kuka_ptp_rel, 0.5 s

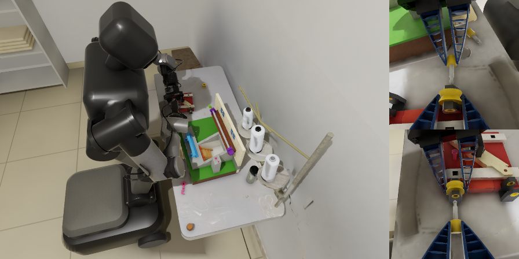R joints -29 -18 69 -94 152 -38 80, 209 186 30, 11 72 -68, 99 -13 3, 12. L joints -18 58 -52 -53 -34 -74 64, 220 256 24, 0 -87 -49, -97 12 -21, 26. Camera 115 -677 1085, 14 58 -80, 97 -23 0

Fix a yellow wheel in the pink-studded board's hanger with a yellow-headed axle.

R: PTP_REL {A1 -2.48, A2 2.34, A3 1.45, A4 2.94, A5 0.53, A6 0.67, A7 2.41}
R: GRIP(6.5)
L: PTP_REL {A1 -0.10, A2 -0.04, A3 -0.01, A4 0.27, A5 0.01, A6 -0.13, A7 0.10}
L: GRIP(0.0)
